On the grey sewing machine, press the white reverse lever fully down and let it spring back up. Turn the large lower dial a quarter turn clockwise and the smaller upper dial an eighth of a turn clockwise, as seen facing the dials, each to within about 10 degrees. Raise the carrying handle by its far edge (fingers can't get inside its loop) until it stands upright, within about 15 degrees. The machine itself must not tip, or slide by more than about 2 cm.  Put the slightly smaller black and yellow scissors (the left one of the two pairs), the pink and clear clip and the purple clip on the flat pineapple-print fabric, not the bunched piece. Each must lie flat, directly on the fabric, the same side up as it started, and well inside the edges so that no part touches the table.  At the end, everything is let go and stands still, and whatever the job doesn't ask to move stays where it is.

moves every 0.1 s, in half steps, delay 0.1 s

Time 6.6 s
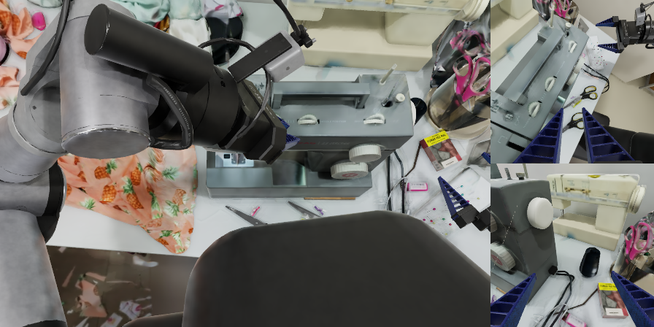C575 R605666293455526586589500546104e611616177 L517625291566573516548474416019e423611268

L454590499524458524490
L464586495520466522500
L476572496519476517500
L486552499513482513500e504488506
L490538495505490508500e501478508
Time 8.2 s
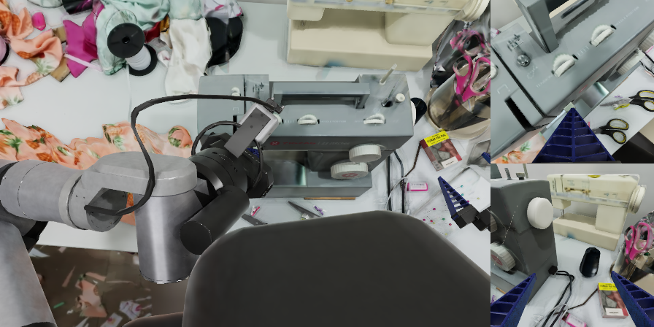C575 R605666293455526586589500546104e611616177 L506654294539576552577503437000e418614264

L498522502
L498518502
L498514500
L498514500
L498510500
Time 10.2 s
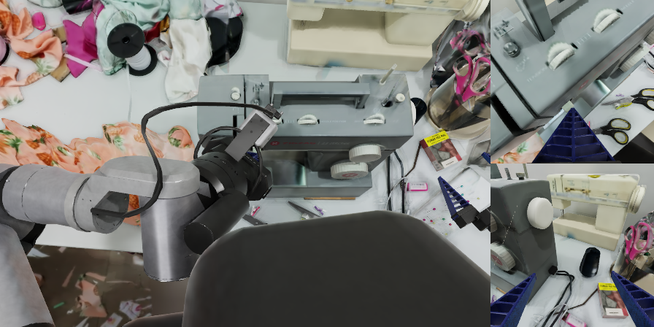C575 R605666293455526586589500546104e611616177 L506657294539577551577503437000e417615263

L499484480497510508500
L499512462495526516500
L498532450494538524500
L500550446492544527514
L504558446492548529509
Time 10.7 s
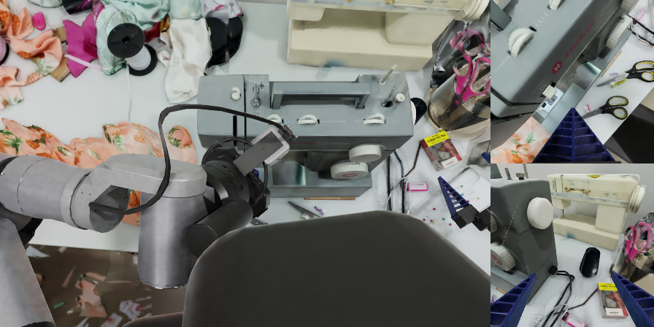C575 R605666293455526586589500546104e611616177 L506659284537584539560510421002e420611265

L503564456492550527513
L505566462490552527508
L506570468490550525514
L512570475492550523510
L512572479492552523514
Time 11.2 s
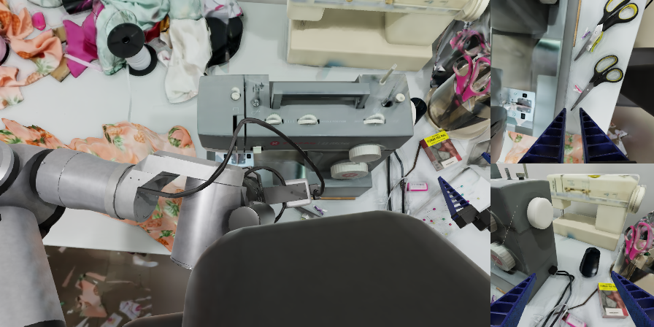C575 R605666293455526586589500546104e611616177 L508676274528595516512513402023e428613269

L513572481494552524510
L513574481494550524514
L516574479494552524510
L513566481496546522505
L514558479499538520500e564526499
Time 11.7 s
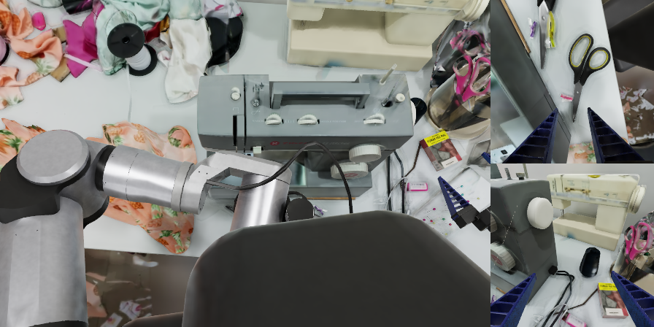C575 R605666293455526586589500546104e611616177 L512695268511599502460506408043e443617272

L509542485499528514500e546522495
L505530486499518510500
L500514496500508506500
hold
L498500504
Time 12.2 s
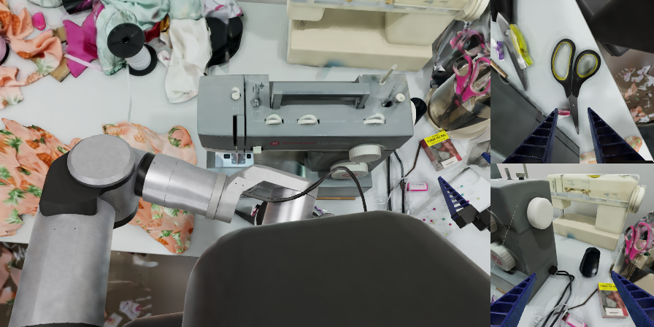C575 R605666293455526586589500546104e611616177 L514703264501600500443500418043e453621272

hold
hold
L498522502
L496546504
L496558498500500500494
L498558498500500500494
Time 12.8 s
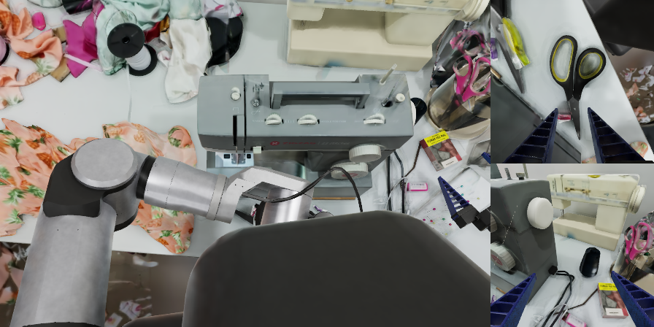C575 R605666293455526586589500546104e611616177 L514708265501600500443501418042e453623271

L498544496
L498528498
L502512498498500500462
L502504498500500500462
L502502498500500498475
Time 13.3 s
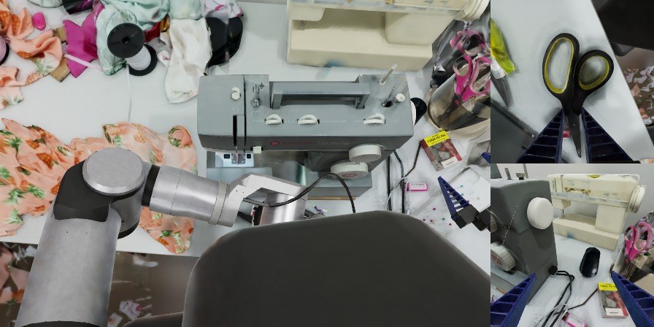C575 R605666293455526586589500546104e611616177 L513716265501600500443500418025e453627269

L502502498500500498475
L502502498500500500475
L502490496
L500480496
L502462494
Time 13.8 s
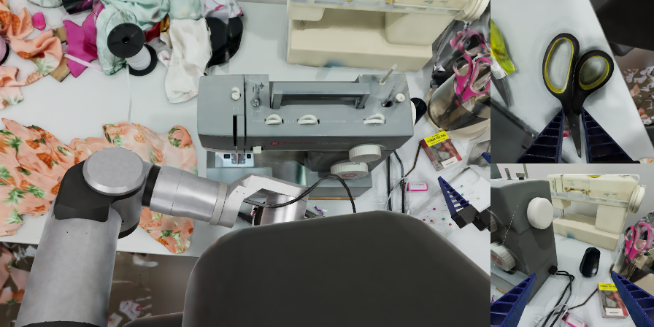C575 R605666293455526586589500546104e611616177 L513715264501600500443500418025e453626270

L503452492
L505458492
L502468494
L502484498
L502494500
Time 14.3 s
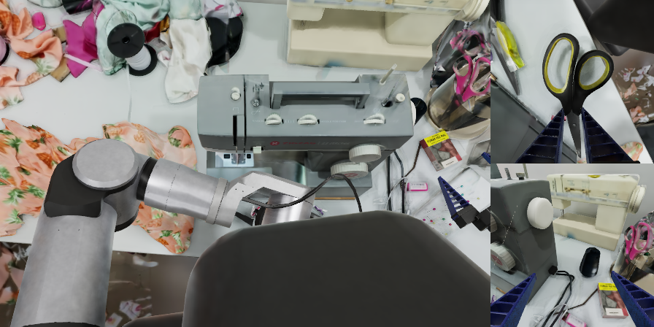C575 R605666293455526586589500546104e611616177 L513706263501600500443500418025e452622271

hold
hold
L482498501500496498490
L462498503498494498490
L427500505498488500490
L404500503498482500490
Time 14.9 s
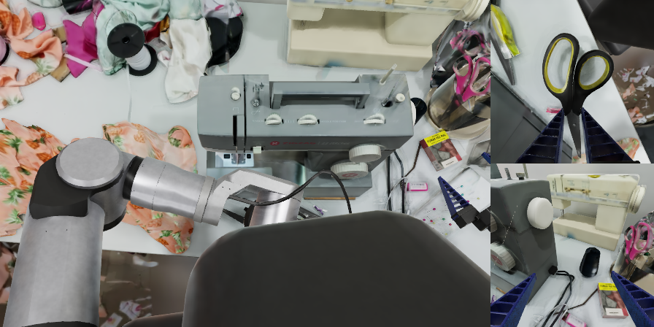C575 R605666293455526586589500546104e611616177 L507706264501600500446500416025e445621271

L385498509498480500490
L381494513498478500490
L380492523498476500490e382480447
L383490529498476498490e390478438
L387490538498474498490
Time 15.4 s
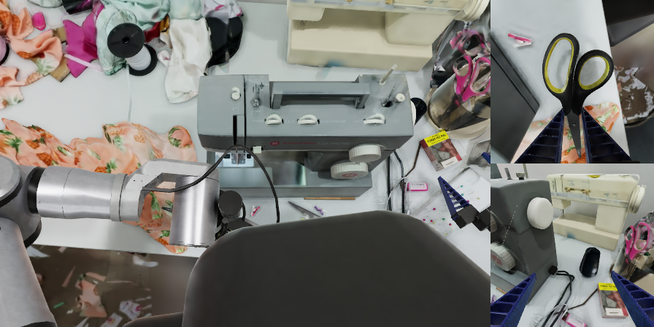C575 R605666293455526586589500546104e611616177 L476705269501600498464499407025e417616262

L388490546498474500490
L388494556500474500490
L387496560500472500490
L389500562500472500490
L389502566502472500490e474494466
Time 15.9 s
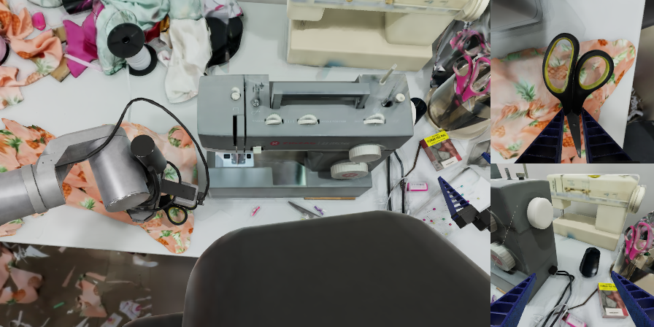C575 R605666293455526586589500546104e611616177 L446703281502600497487497401025e400607249

L389510566502470500490e482506473
L389516566502468502490
L401522561504472502490
L416528552506476500490
L445532532504482500490
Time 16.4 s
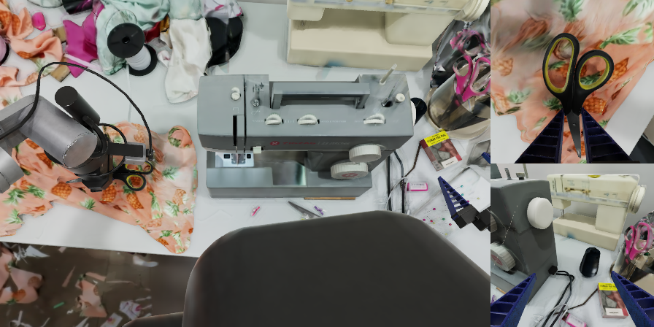C575 R605666293455526586589500546104e611616177 L419707297501600499511499401025e397607245

L467532518502488502490
L489526507
L494522502
L498512500500502500518
L498504500500500500518
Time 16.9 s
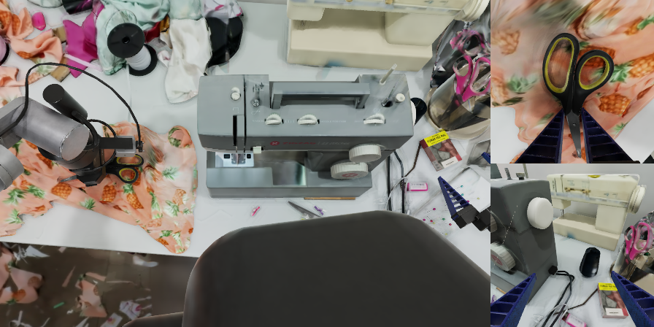C575 R605666293455526586589500546104e611616177 L413713301501600501518501402026e398611246

L498502500500500500514
hold
hold
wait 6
L502482500
L502466500
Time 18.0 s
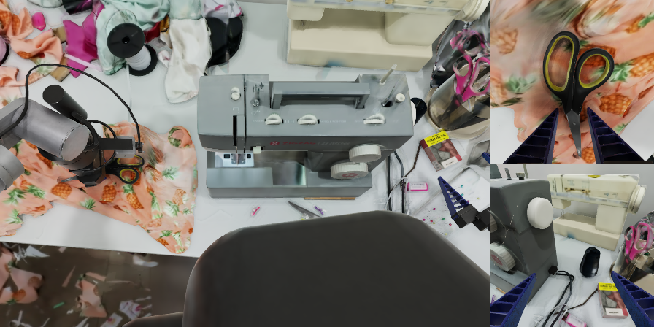C575 R605666293455526586589500546104e611616177 L413713300501600501517500402042e398611245

L515460489500492496500
L530462476498486494500
L560466452497480490500
L585470434499474486500
L604478426499476484500
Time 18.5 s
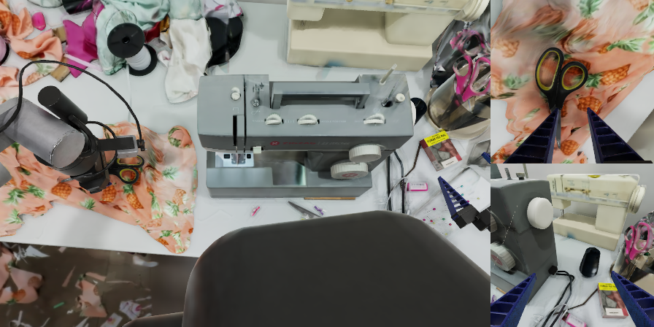C575 R605666293455526586589500546104e611616177 L422704293507600500532498405042e395606242

L610484426501480486500
L615490434503482486494
L619494437505484486494
L622498445507486488493e510548503
L628500449507486490500e523568514
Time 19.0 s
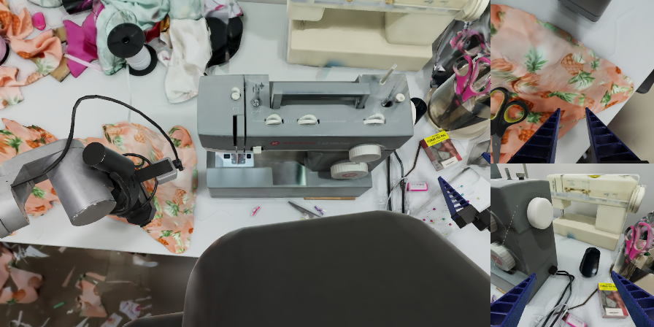C575 R605666293455526586589500546104e611616177 L450702276518598506551496414036e393607238

L631500466509484491494
L632502476511486491500
L629504490511482493494
L630502502511480493500
L615500515510480495500e598584531
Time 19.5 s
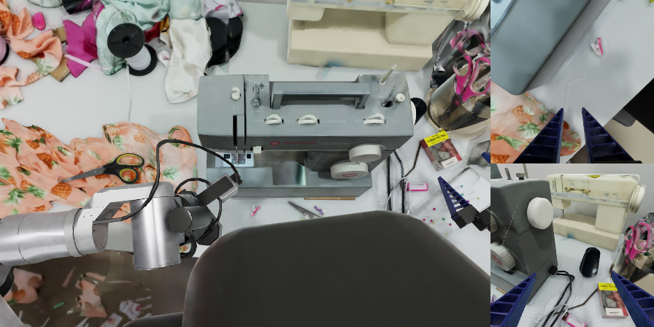C575 R605666293455526586589500546104e611616177 L484703270523596518565499424027e407627246

L599500523508478495500e595570521
L569500521504482494500
L545498517504488498500
L517498513504492500500
L504498504
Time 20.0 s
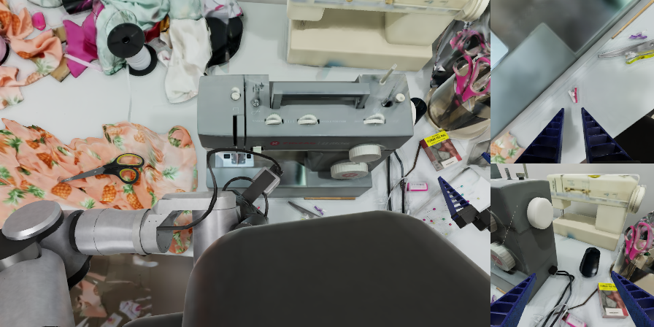C575 R605666293455526586589500546104e611616177 L504703274523593527576500435026e425640252

L496500504
hold
hold
L502522504500496500500
L506544506500494500500
L506556502498492500500
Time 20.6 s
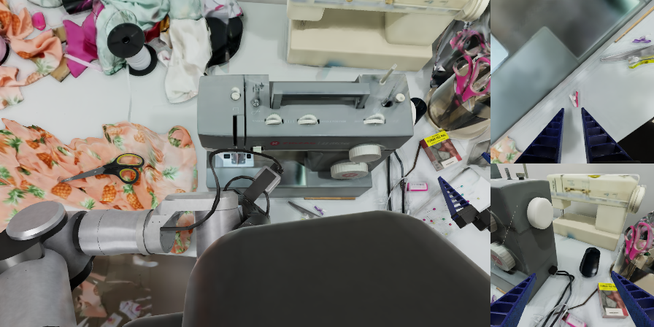C575 R605666293455526586589500546104e611616177 L505706276523593528577500436026e426642251

L506558504500490500500
L502542502
L500528498
L502512502500500500474
L502504498498502500474
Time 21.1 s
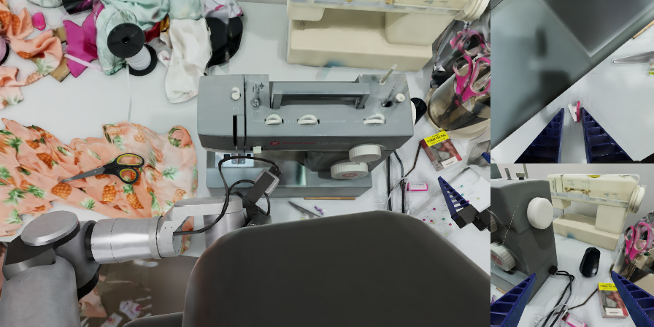C575 R605666293455526586589500546104e611616177 L505716277521593530580500440020e428645248

L502500498500502500486
L500500500500500500486
L500500500500500500486
L500490500
L500478498
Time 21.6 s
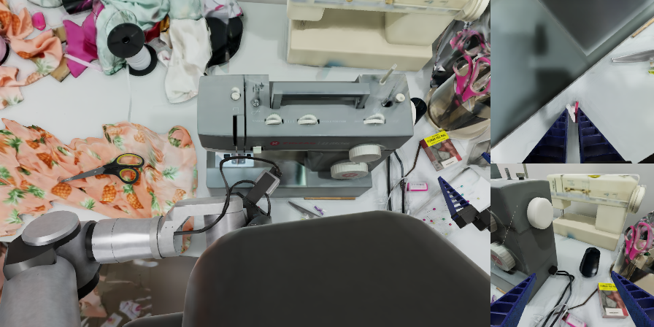C575 R605666293455526586589500546104e611616177 L505716276521593529580500440014e428645248

L502460496
L502450494
L502458494e502498504
L502468496e504500502
L502484496
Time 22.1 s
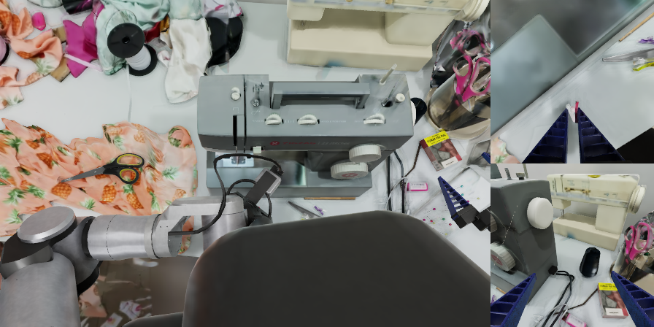C575 R605666293455526586589500546104e611616177 L505707275521593529580501440014e428644250

L504492500
hold
hold
L484500495498502500490
L469500490496504500490
L437502487496508498490
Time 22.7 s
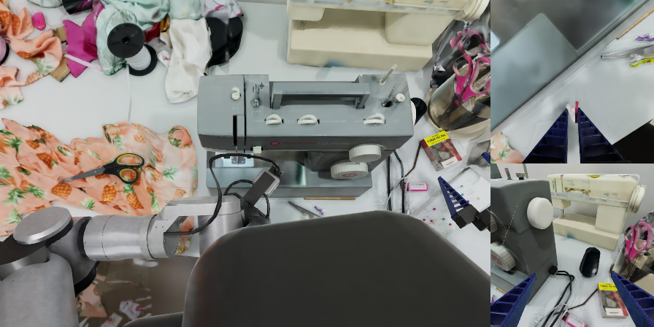C575 R605666293455526586589500546104e611616177 L503706274521594528579500439014e425642248

L417502484496510496490
L399500488500504496490
L396496494507502492490
L389494512510496495490e406438413
L388492526512490497490e424434416
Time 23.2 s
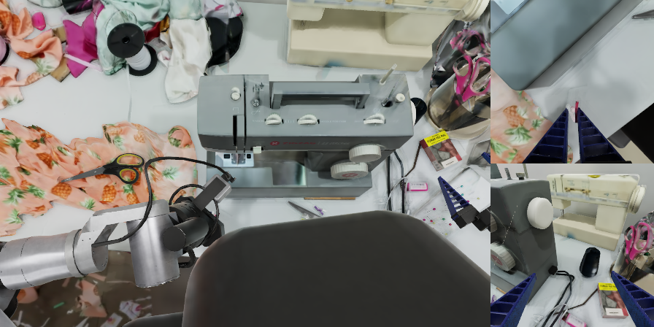C575 R605666293455526586589500546104e611616177 L479706272527592528576498435014e402631236

L394496544508484499490
L398502557504480502490
L413512562498482506490
L432520555491484507490
L461522543494490506490
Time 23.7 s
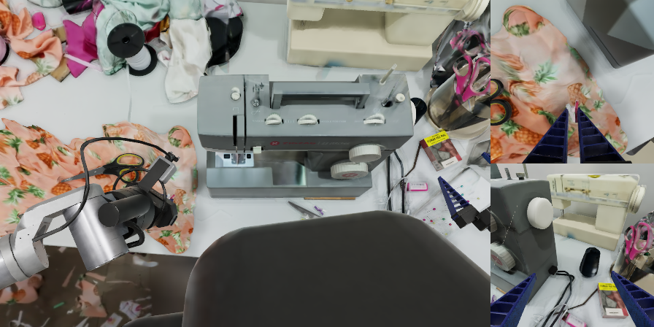C575 R605666293455526586589500546104e611616177 L455707282522592533584500446014e391618226

L482528525496496504490
L494526506e510524501
L496520500e506520494
L498510500500498500515
L498502502502500500515
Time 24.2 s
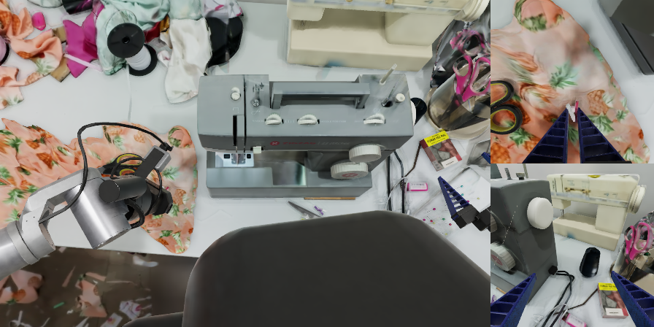C575 R605666293455526586589500546104e611616177 L450713287518594531586500450015e393622228

L500500502502500500512
hold
hold
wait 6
R482510501503502492500 L500484500
R466518499503502484500 L500466500
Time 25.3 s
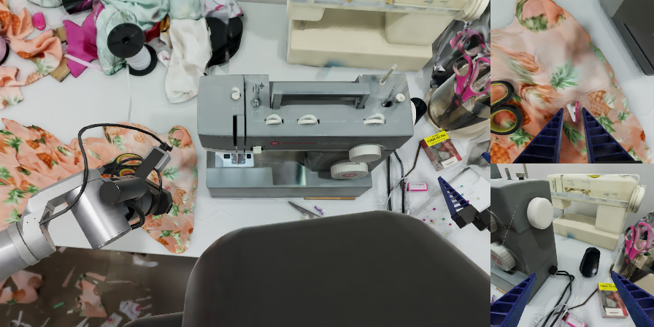C575 R605666293456526586589498546104e610616177 L450713287518593531587500450028e393621228

R434528495504504470500 L480458501498500500500
R416536494507506458500 L462458497496502500500
R407528487507506456495 L424452494494502500500
R415520482505506456495 L400446491492502497500
R421512478505506460495 L380444495494500500521
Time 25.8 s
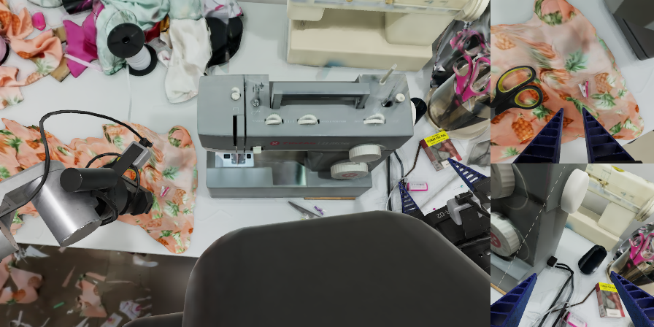C575 R588675291472534590585465540101e602616169 L440702285520594526585496448028e388608224

R426510476505508462500 L376444493494500500521
R430508477508508469500 L376442491496498500529
R432506477512506477500 L376438491498496502520
R455504487511506487500 L389444488496498502528
R473508490506504494500 L401450489496498502519
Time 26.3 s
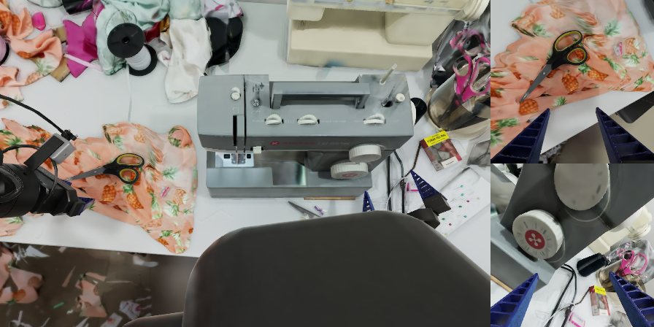C575 R571676286489532594571436530098e591619164 L410686281522595521584492447071e386585214

R469512488512506495500 L426466492498498500527
R453514486520506496500e552524530 L446476496498498500519
R435516489526500502500 L472488496498498502510
R436520491526500506500 L490494501
R452518492520500503500
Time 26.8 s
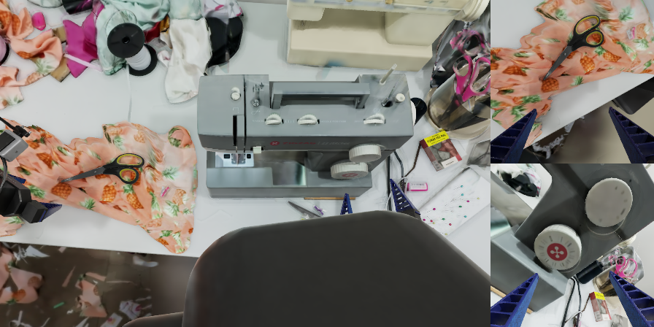C575 R561678284495516599570431515098e589626166 L396680279521596518585491448102e387579211

R466514495514500505500
R484508499508500503500
R494504500
hold
hold
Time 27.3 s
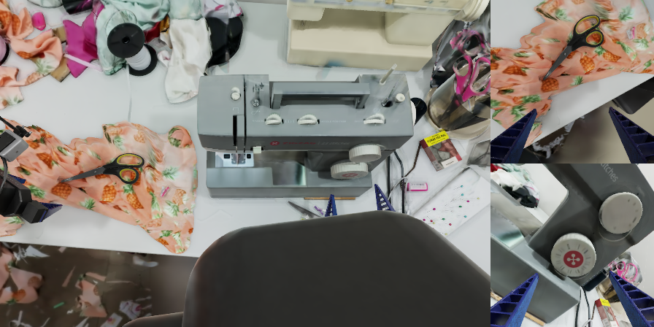C575 R556681283495507600572431509098e589634171 L396679279521596518585491448102e387579211

hold
R497500518500500500494
R495500534500500500494
R499496540500500500495
R499498538
R500498530
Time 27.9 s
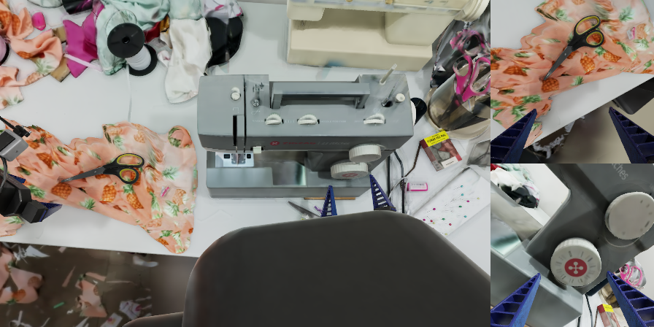C575 R555681289494508600572431509092e587636172 L396679280521596519585492448102e387579211

R500498522
R501498510
R502498504
hold
hold
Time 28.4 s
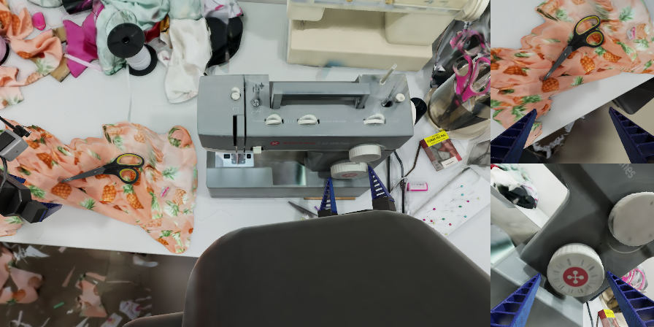C575 R554681293494507600572431509091e585639174 L396679280521596519585492448102e387579211

R502500500500500500472
R502500500500500500472
R502500500500500500484
R500502500500500500489
R500502500500500500489
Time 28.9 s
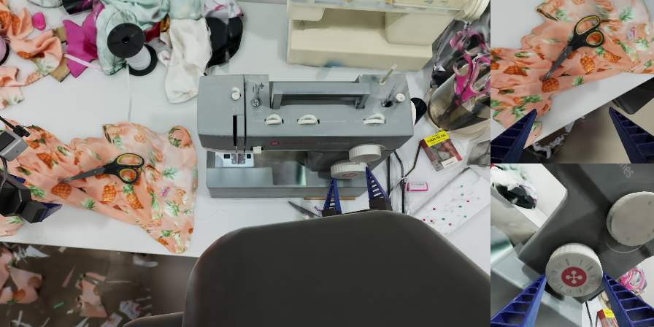C575 R555681293495507600572431509075e586639174 L396679280521596519585492448102e387579211

R500502500500500500489
R500502500499500508490
R500502500499500518490
R500502500499500534490
R500502500499500544490
R498500500498500550490
R500500500498500554490
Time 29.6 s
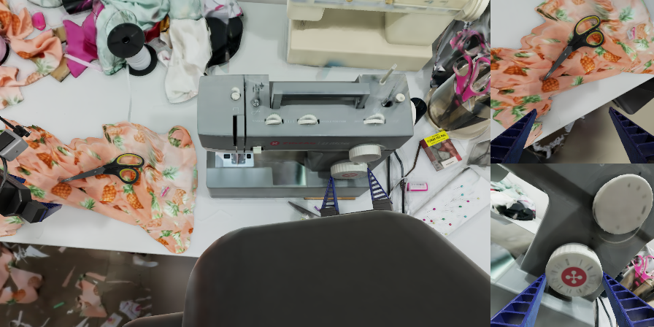C575 R555681293493506600589455508075e590638176 L396679280521596519585492448102e387579211

R500500500500500556490
R500500500500500556490
R500500500500500554490
R500500500500500554490
R500500500498500554490
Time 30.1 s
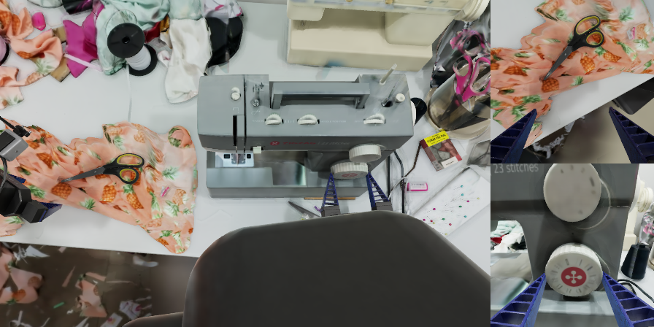C575 R555681293492503600599508508075e599638182 L396679280521596519585492448102e387579211

R500500500498500554490
R500500500500502556490
R500500500500502556490
R500500500498500548490
R500500500499500540490
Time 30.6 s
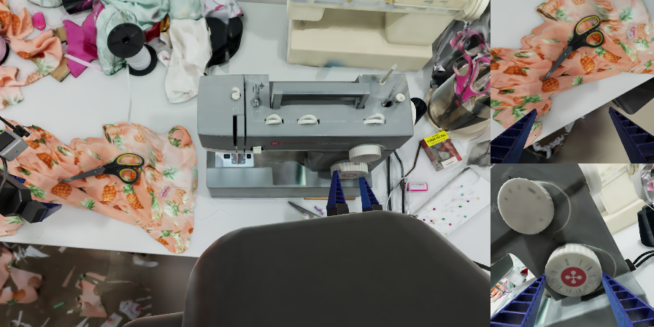C575 R555681293492500600582557507075e604639188 L396679280521596519585492448102e387579211

R502500500500500528490
R502500500501500520490
R502500500501500510514
R502500500500500500514
R500502500500500498509
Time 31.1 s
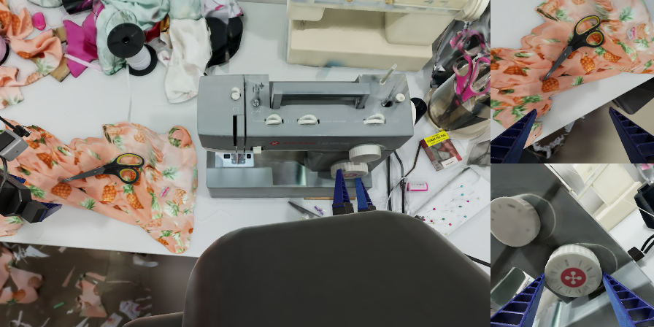C575 R555680293493498600569573506082e606639191 L396679280521596519585492448102e387579211

hold
hold
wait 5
R501502482
R503502466
R501482462498500506500
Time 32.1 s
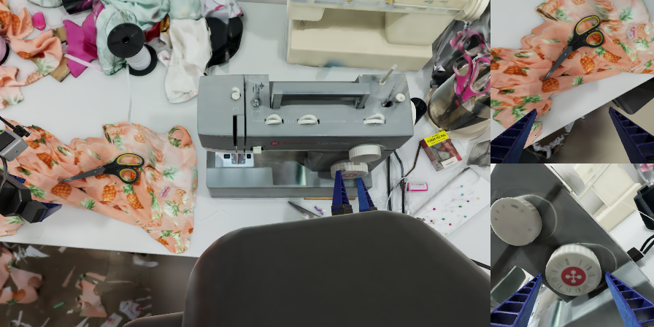C575 R555680291493498600569572507086e606638190 L396679280521596519585492448102e387579211

R500460468495502514500
R501422480494500530494
R505398490493496542494
R503404512495496536491
R500422528496498524494
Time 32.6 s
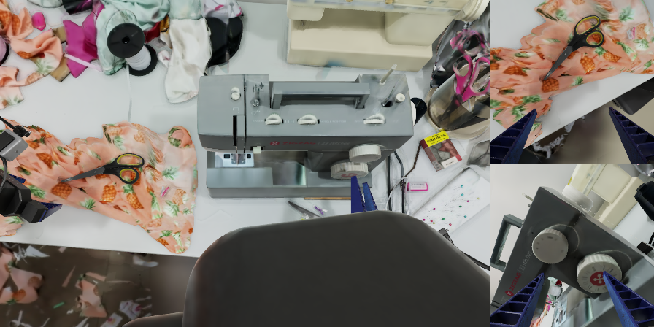C575 R556665286492501600551586503080e613627187 L396679280521596519585492448102e387579211

R497454536499500512495
R497480538
R496490532
R496492524
R497494512
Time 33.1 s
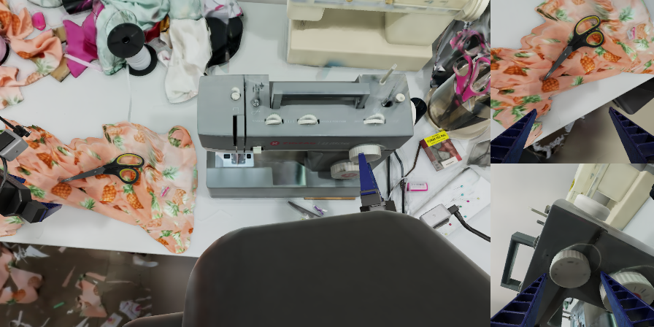C575 R556658294491502600544590502075e615626189 L396679280521596519585492448102e387579211

R500494504
hold
hold
hold
hold
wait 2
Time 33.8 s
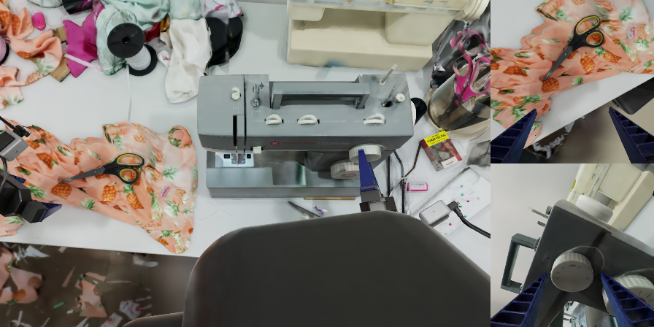C575 R556657295491502600544590502075e615627190 L396679280521596519585492448102e387579211

hold
R500500500500500500469
R500500500500500500469
R500500500500500500482
R500502500500500500489
R500502500500500500489
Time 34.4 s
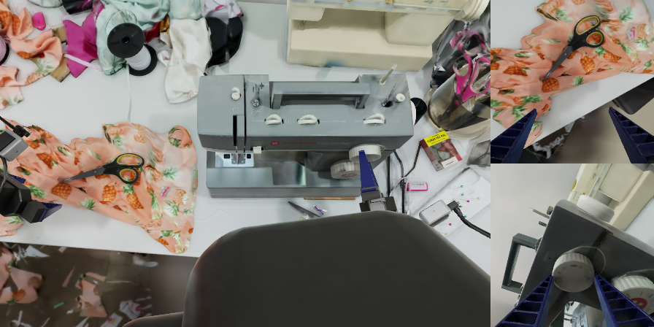C575 R555657295491502600544590502055e615627190 L396679280521596519585492448102e387579211

R500502500500500500489
R500502500499500510490
R500502500499500520490
R500502500499500536490
R500502500498500550490
R500502500498502556490
R500502500498502558490
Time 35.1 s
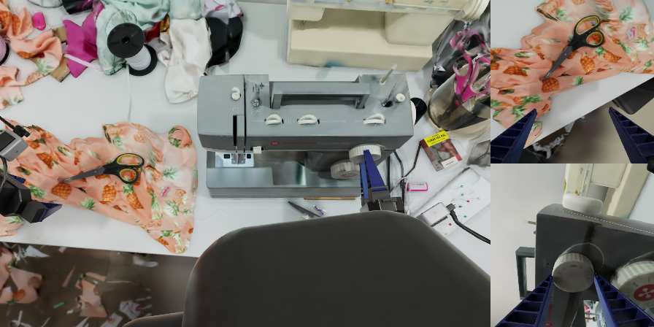C575 R555657295491500600512599501055e616627191 L396679280521596519585492448102e387579211

R500502500500502554490
R500502500500500548490
R500502500500500532490
R500502500499500520490
R500502500499500512514
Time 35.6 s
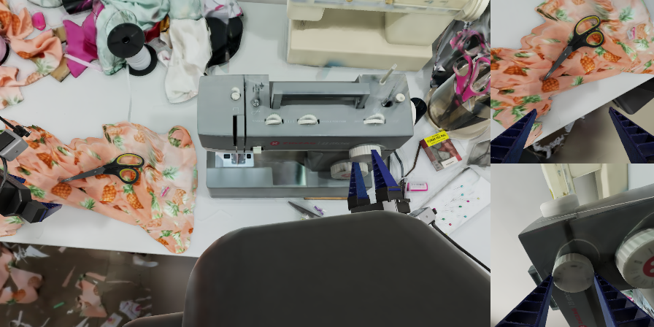C575 R555657295493497600470595500055e615630194 L396679280521596519585492448102e387579211

R500500500500500504515
R500500500500500500510
hold
hold
hold
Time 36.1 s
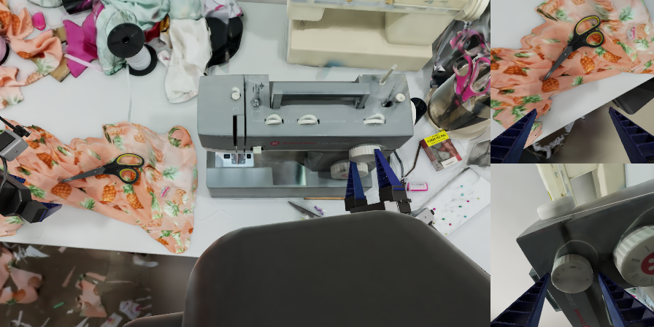C575 R556657295493498600467594500068e616629194 L396679280521596519585492448102e387579211

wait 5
R501500482
R503500466
R501514464499494490500
R496522470498488478500
R494534473497480462500
R490542475496472452500
